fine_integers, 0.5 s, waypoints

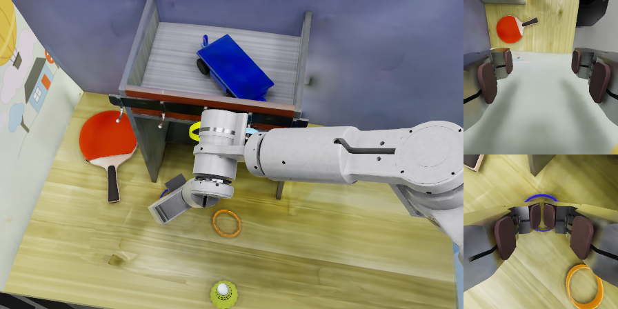R 473 153 18, 30 29 -91, 67 -74 -2, 20. L 427 433 514, -1 -3 -100, -100 0 1, 102. Camera 61 -51 1092, 45 7 -89, 15 -99 0
47344,15255,1763,-27221,-10373,-5877,1988,42685,43304,51414,22029,-22087,228,10200

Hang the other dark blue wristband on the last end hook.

44981,13537,1781,-27237,-10431,-5959,2025,42688,43313,51429,22030,-22087,230,10200
